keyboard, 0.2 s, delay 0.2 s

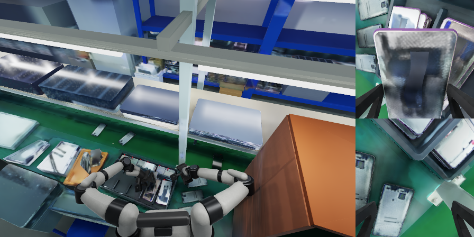R 40 1129 451, -16 98 9, -43 -15 89, 89. L -188 1117 398, 53 82 -23, -84 53 -6, 75. Camera 1264, 0 74 67, 100 0 0

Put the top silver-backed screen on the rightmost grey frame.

R> a15 r7 s2 k1 q2 j3 L> r3 w2 k2 q2 l3 x12
